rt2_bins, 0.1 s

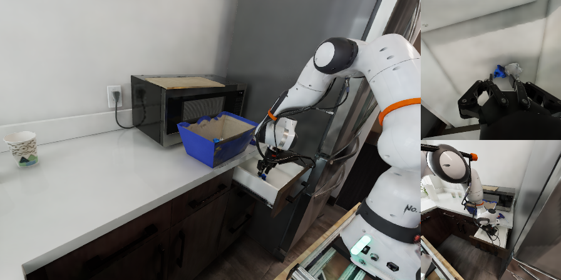R 520 -196 -113, 14 2 -99, 9 100 3, 51. Camera -27 661 496, 70 -57 -43, -58 -80 13

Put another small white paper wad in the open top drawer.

0 127 128 137 128 128 128 108
